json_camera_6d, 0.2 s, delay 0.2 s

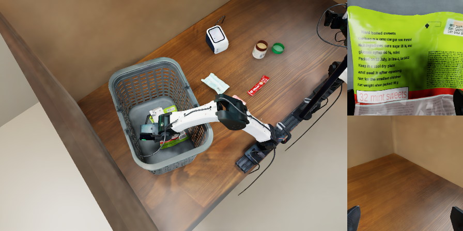R 786 -496 1318, 1 -79 61, 100 1 0, 95. L -41 54 1253, -6 -10 99, 89 -46 1, 93. Camera 1190, 0 -46 -89
{"right": {"position": [0.786, -0.496, 1.318], "rotation": [0.003, -0.608, -0.794, 1.000, 0.008, -0.002], "gripper": 0.095}, "left": {"position": [-0.041, 0.054, 1.253], "rotation": [-0.455, -0.883, -0.113, 0.889, -0.459, 0.005], "gripper": 0.093}}

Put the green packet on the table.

{"right": {"position": [0.786, -0.496, 1.318], "rotation": [0.004, -0.608, -0.794, 1.000, 0.008, -0.001], "gripper": 0.095}, "left": {"position": [-0.034, 0.050, 1.253], "rotation": [-0.462, -0.880, -0.111, 0.887, -0.461, -0.038], "gripper": 0.094}}
